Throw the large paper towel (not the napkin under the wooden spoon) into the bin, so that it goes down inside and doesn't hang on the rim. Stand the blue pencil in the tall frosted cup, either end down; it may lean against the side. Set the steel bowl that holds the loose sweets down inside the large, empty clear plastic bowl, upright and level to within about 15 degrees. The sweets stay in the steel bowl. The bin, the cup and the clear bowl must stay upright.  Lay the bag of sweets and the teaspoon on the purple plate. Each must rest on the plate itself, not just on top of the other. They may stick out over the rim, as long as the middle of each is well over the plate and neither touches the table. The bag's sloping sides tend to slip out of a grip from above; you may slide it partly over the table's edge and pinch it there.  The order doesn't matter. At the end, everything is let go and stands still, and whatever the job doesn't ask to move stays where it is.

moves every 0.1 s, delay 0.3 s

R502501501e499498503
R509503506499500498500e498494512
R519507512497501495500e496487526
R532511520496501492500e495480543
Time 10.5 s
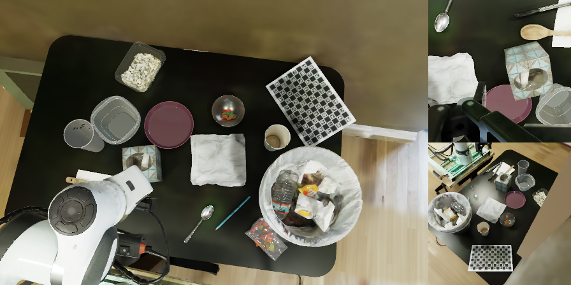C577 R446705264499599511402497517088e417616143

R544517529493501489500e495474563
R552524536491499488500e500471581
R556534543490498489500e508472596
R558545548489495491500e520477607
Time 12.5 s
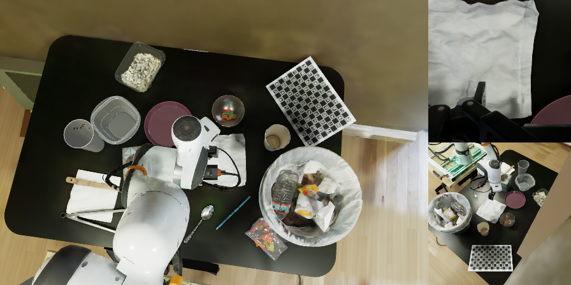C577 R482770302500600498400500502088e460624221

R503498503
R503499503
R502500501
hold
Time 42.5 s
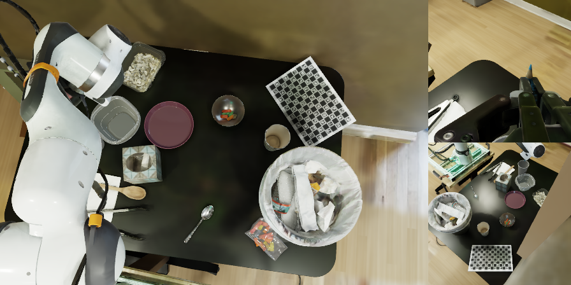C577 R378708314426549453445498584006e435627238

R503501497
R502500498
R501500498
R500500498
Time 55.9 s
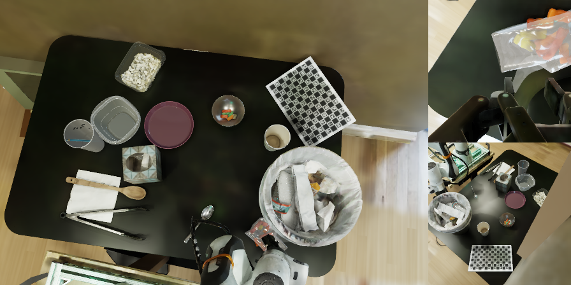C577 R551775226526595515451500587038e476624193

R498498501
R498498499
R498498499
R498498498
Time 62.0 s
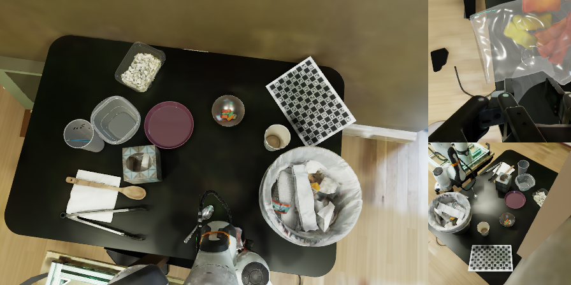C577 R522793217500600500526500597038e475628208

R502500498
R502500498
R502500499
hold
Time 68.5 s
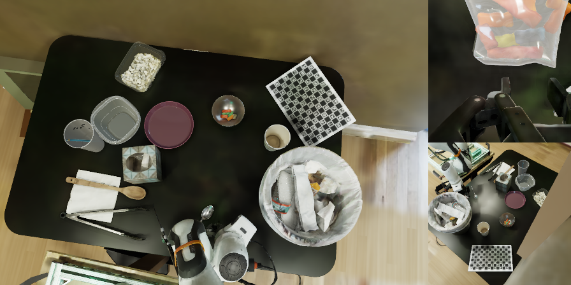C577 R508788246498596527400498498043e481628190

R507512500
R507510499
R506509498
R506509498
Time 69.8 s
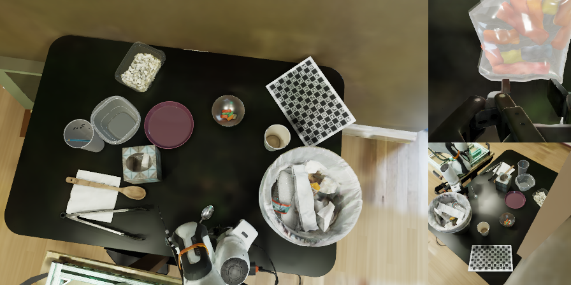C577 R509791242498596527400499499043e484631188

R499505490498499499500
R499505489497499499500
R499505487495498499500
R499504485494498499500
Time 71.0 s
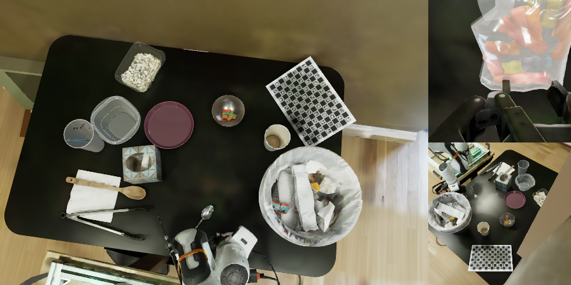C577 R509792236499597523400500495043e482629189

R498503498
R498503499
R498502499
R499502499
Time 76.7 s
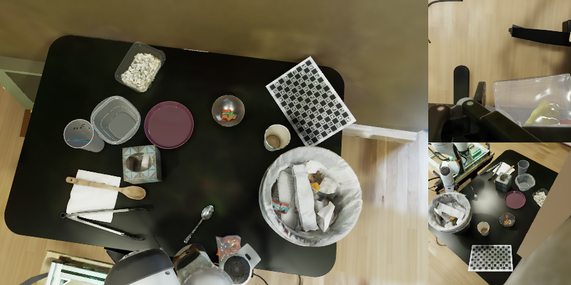C577 R511799204498599483401500510088e476631213

R499500500500500501460
R499500500500500500460
R499500499499500500460
R499500499499500500460
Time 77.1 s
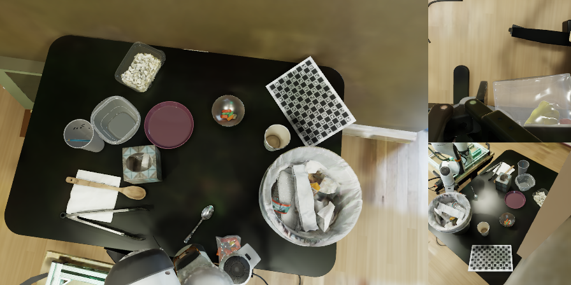C577 R511799204498599483401500510080e476631213

R499500499499500500460
hold
hold
hold
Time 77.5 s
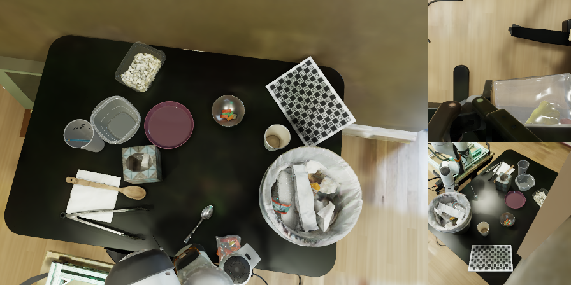C577 R511799204498599483401500511075e476631213

hold
hold
hold
hold
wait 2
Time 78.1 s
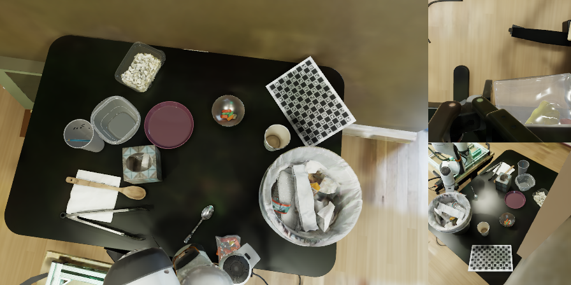C577 R511799204499599483401500510075e475631214

R500491499
R500481499
R499466505500494501490
R498452512501489501490
R495451527501486501490
R491455537502485500490
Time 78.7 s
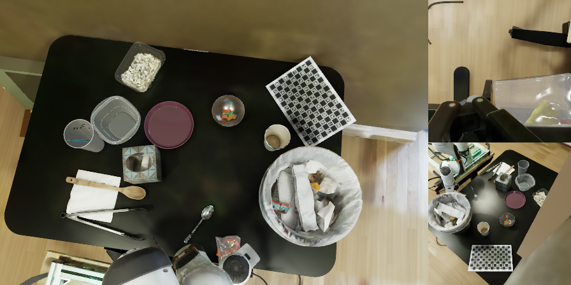C577 R511798204499598482401500510075e474630214

R488462543502485501490
R487468544501485501490
R488472544501486501490
R490474544501486500490
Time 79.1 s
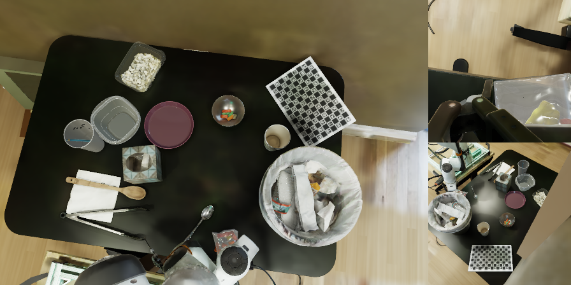C577 R510789211501598482400500499075e466623212

R491474546501487500490
R492474547501487500490
R494474547500487500490
R495473548500487500490
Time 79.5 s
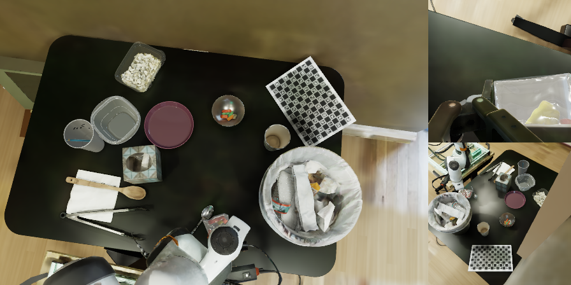C577 R506783224503598482401500484075e458619212

R495473548500487500490
R495474547500487500490
R495474547500487500490
R495474547500486500490
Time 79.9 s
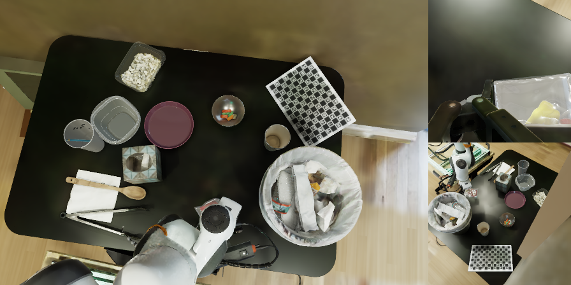C577 R503778237505598483404500471075e453616212

R496474547500485500490
R496474547500485500490
R496474547500485500490
R495474547500485501490
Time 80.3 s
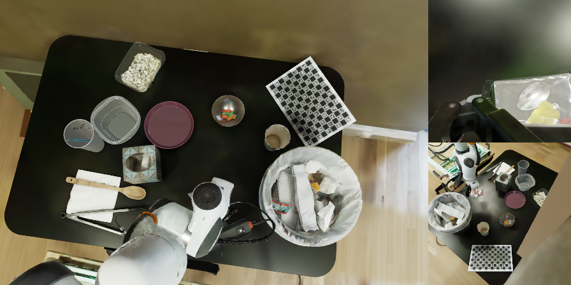C577 R500774251507598484408500461075e450615213

R495474547500484501490
R494474548500484501490
R494475548500485501490
R493476548500485502490
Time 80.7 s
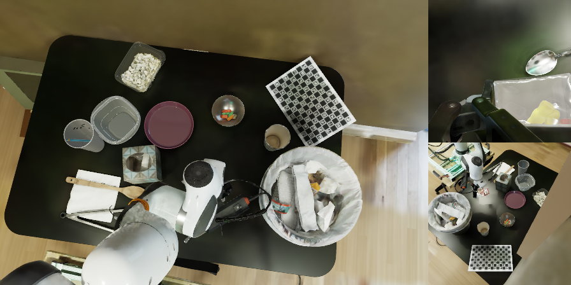C577 R498769264510598485414501449075e447615214

R493477549500485502490
R493478549500485502490
R492482550500485502490
R491486552499485502490
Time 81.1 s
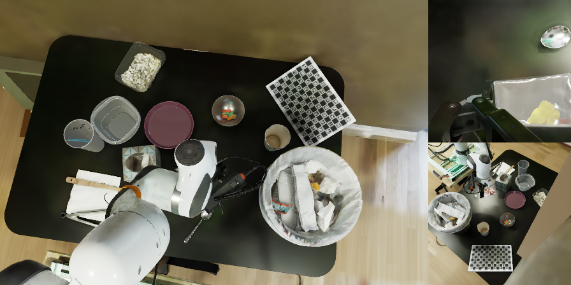C577 R495763277513598486422501437075e445615216

R490489552499484503490
R488494553499484503490
R487498553499483503490
R486501552499483502490
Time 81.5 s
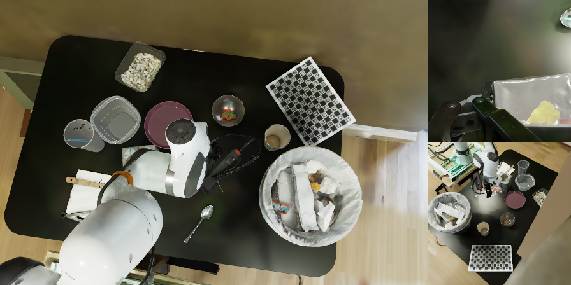C577 R492758291515598489431502427075e444616218

R485506551499483502490
R484510551499483502490
R485512549499483501490
R485517547499483501490
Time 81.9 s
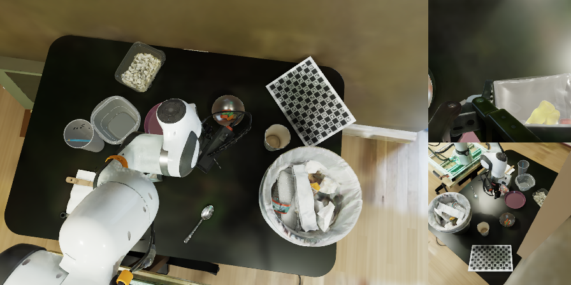C577 R488758304516598491443501418075e445619224

R484521545499483501490
R484523543499483501490
R484525543499483501490
R483527543500483501490
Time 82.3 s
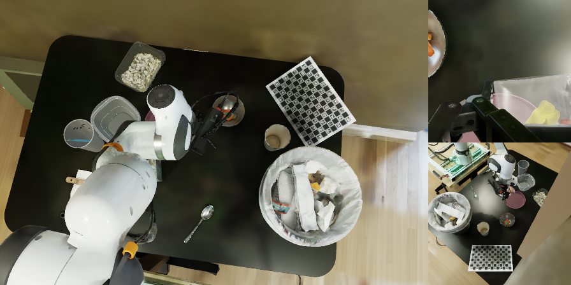C577 R481763316516598493455501411075e445625232

R483528542501484501490
R483530542501484501490
R482530543502484501490
R483529543502485501490
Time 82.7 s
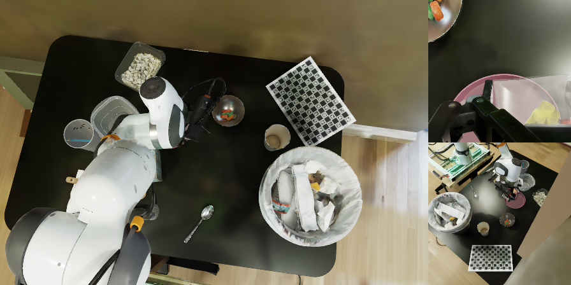C577 R475771325517598493468499405075e446632239

R488521536502488501490
R492519531502490501490
R495517527503491501490
R498513523503493502490
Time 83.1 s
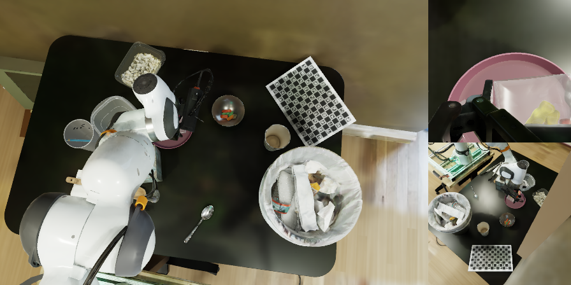C577 R469780333518598494480498402075e446640246

R499513520503494502490
R499512518503495502490
R499511516503495501490
R500507515503496501490
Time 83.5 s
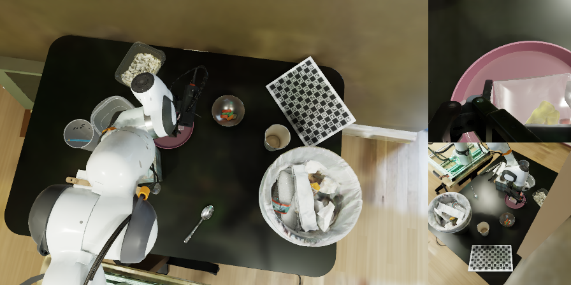C577 R467786337518598495485498401075e445646250

R500505514502496501490
R501505514502497501490
R501505514503497501490
R501506513503497501490
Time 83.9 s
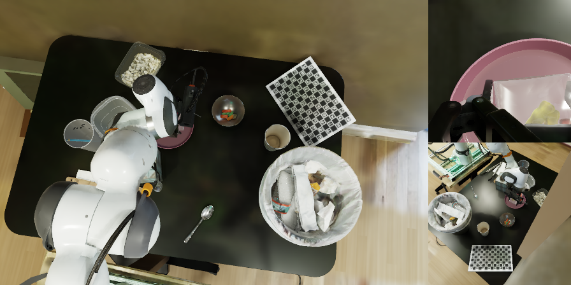C577 R466790337518598495487498401075e446649252

R501506513503497501490
R502503513503497501490
R502501513503497501490
R503498513503498501490
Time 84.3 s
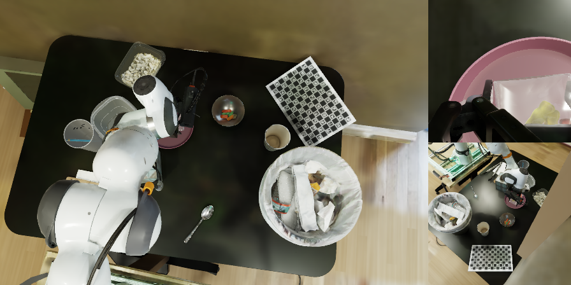C577 R466793338518598495487498401075e446650253

R503497513503498501490
R503497513503498501490
R503497512503498501490
R502498510502498501490
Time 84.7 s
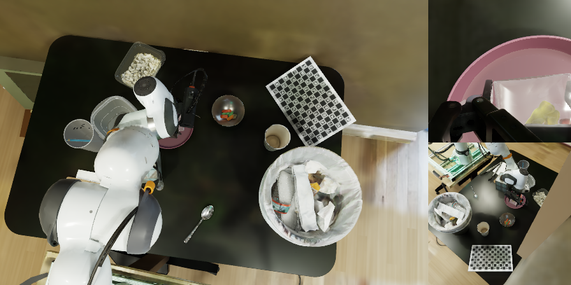C577 R466794338518598495487498401075e446651253

R502499506
R501500503
hold
R498501500
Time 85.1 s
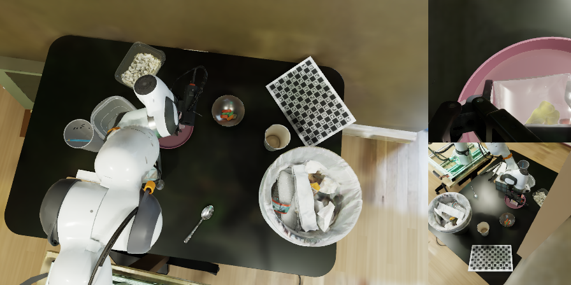C577 R467793340518598498488500401075e446652253

R497500500
R497500500
R498499500
hold
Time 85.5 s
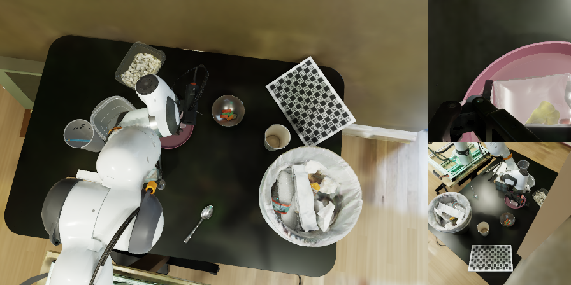C577 R467793341518598498489500401075e447652253

hold
hold
R500499499500500500514
R499499499500500500513
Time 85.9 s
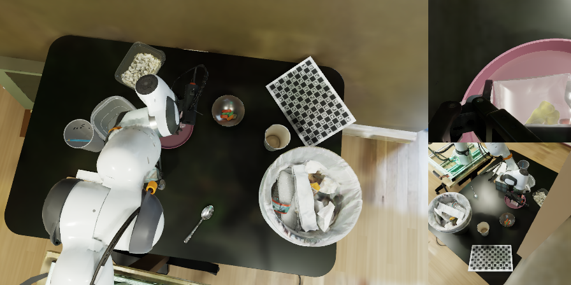C577 R467793341517599498489500401075e447652253

R499481499500500500460
R499463499500500500460
R502456491499507499460
R504455480498514498460
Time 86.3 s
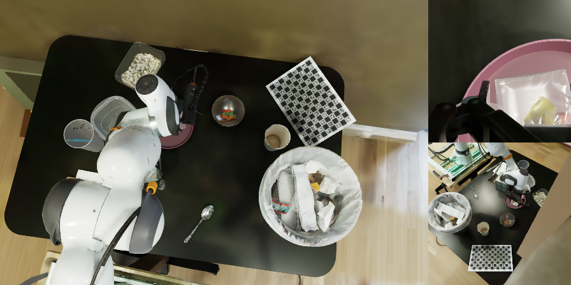C577 R467793341517599498489500401083e447652253

R500500500500500500463
R500500500500500500473
R499508500500499500483
R501504501500500500493
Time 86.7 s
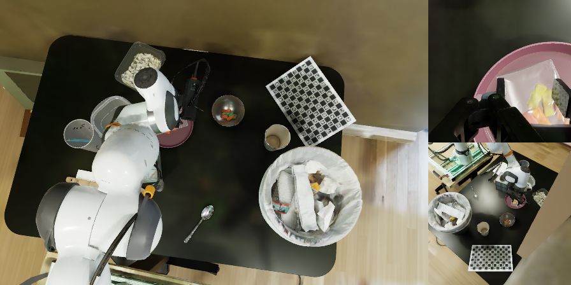C577 R468784343517599500486502401048e447648251

R502501502
R502500502
R501501501
hold
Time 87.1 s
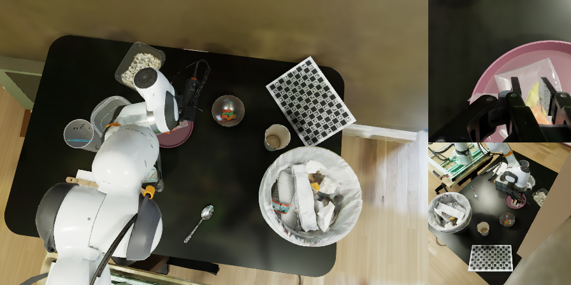C577 R467785343516599499486502401026e447648251

hold
R505494491500504499500
R509486482500509499500
R512485469500517498500
R512485456499524497500
R510486447499528497500
R508486443498530497500
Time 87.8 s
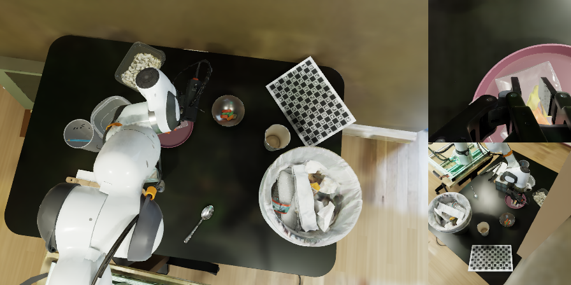C577 R469784342516599499483502402026e448647250

R507486442498530497500
R507486442498531497500
R507485442498531497500
R506485442498531497500
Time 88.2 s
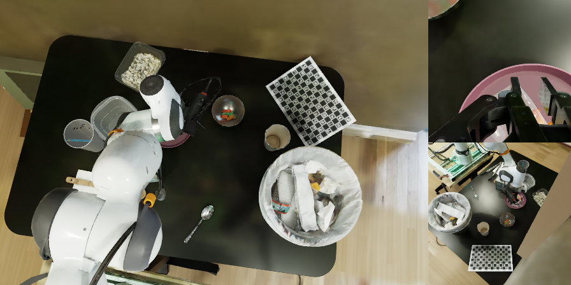C577 R473783332517598494460501408026e448642247

R506485442498531497500
R505485442498532497500
R505485443498532497500
R505485443498532497500
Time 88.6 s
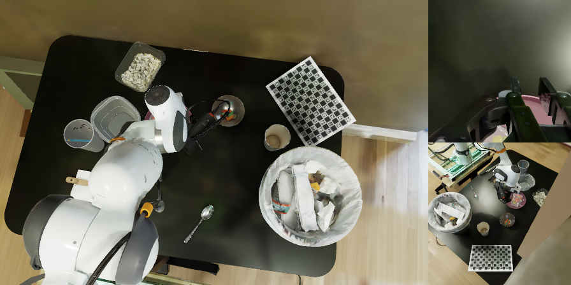C577 R476783318516598487436501423026e447637243

R505485443497532498500
R504485443497531498500
R504485442497531498500
R505485442496532498500
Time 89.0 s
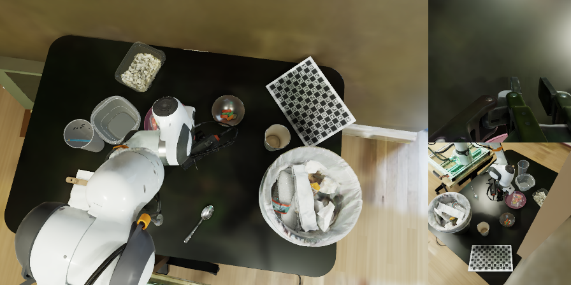C577 R479782305513597481417501444026e447633239

R505484441496532499500
R504484442496532499500
R504484442496532500500
R503484443496532500500
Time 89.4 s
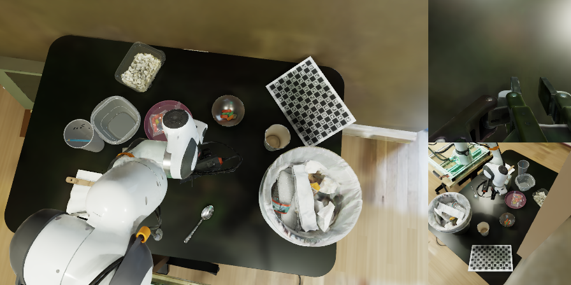C577 R482781292509597476405501469026e448629236

R503484443496532500500
R502484444496532500500
R502484444496532500500
R501484445497532501500
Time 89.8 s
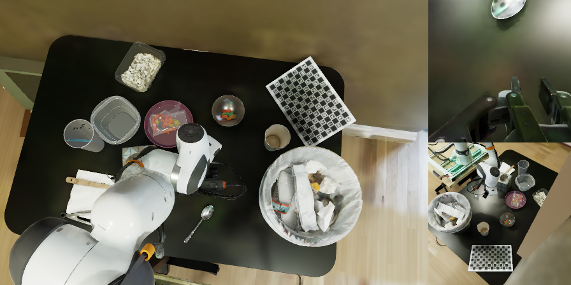C577 R486781278501596472400500497026e449626231

R498485458497524501500
R496485462497522501500
R495486466497521501500
R494486467497521501500
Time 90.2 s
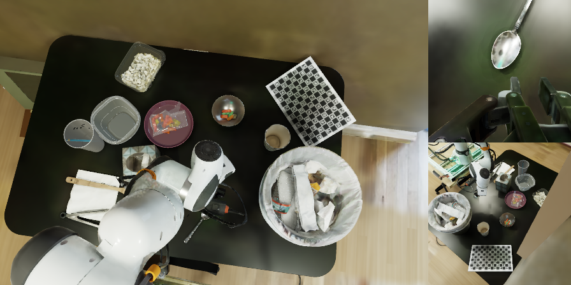C577 R489780265493595471403500525026e451623226

R494487471498517500500
R494487474498515500500
R493487477498514501500
R493488479498513501500
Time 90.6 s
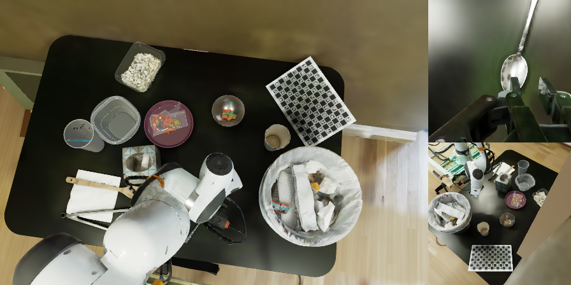C577 R491779258487595471408500540026e452622223

R494488480498512501500
R494488480498512501500
R493488480498512501500
R493488480498512501500
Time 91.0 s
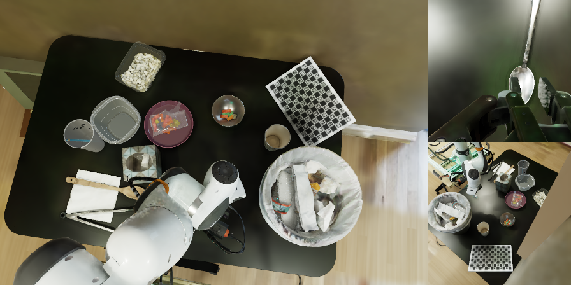C577 R491779253484595472412500548026e453621221

R492488483499510501500
R491488487499508501500
R491488489499506501500
R491488491499506501500
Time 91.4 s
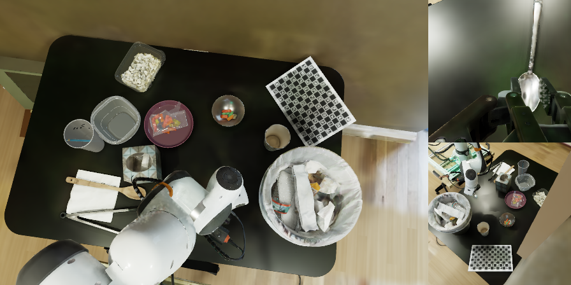C577 R492779250482595473416500554026e454621220

R491488491499506501500
R491489491499505501500
R492490492499504500500
R494492495499503500500
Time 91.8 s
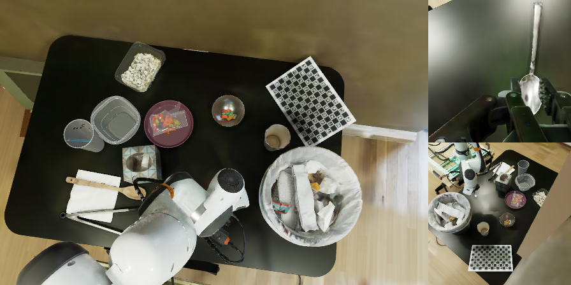C577 R492778249482595473417500555026e454620219

R496495497
R498498500
hold
R500503501
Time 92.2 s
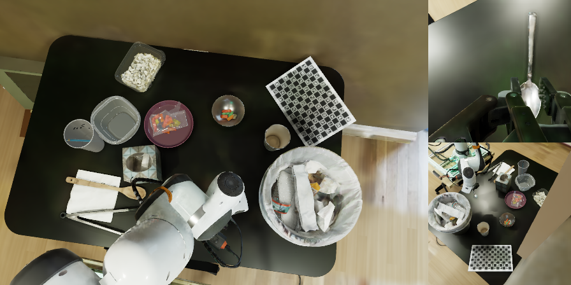C577 R490776247480594473419500559026e452618217

R501503501
R501503501
R502503501
R502503501
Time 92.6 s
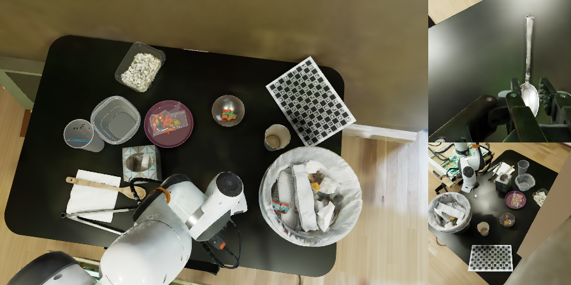C577 R490775247480594473419500559026e451618217

R502503501
R502503501
R502502501
R502502502
R503501502
R502501502
hold
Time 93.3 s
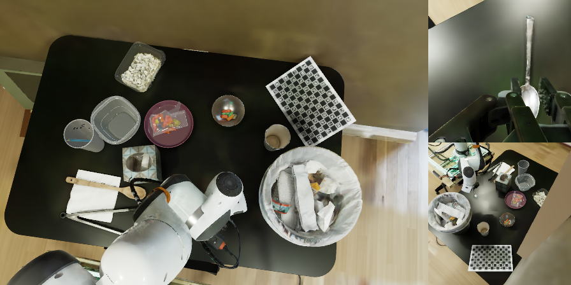C577 R489775247480594473419500559026e452618217

hold
hold
hold
R495514499
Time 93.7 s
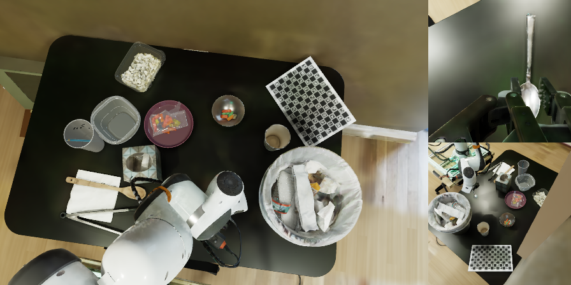C577 R490776247480594472419500559026e452619218

R490526499
R487535499
R487532500
R488530498
R491526498
R493522498
R493519499
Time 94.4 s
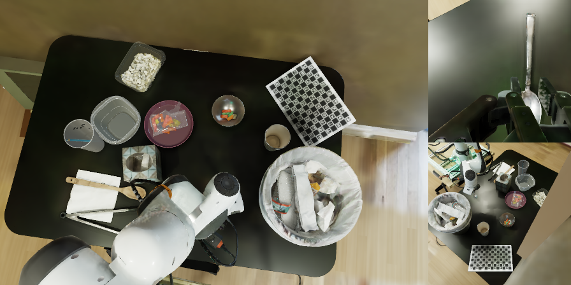C577 R487783246479594471419500559026e454622222

R495513500
R495510500
R496509500
R496509500
